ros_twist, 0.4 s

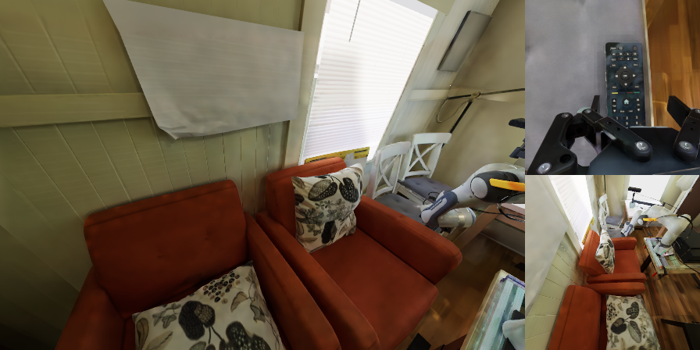R 327 -658 -242, -3 -43 -90, -100 6 0, 88. Camera 256 663 548, 73 -45 -52, -50 -86 3

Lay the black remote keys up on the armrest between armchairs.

twist: {linear: {x: 0.001, y: -0.007, z: -0.033}, angular: {x: 0.00, y: 0.00, z: 0.00}}
gripper: {position: 0.084}
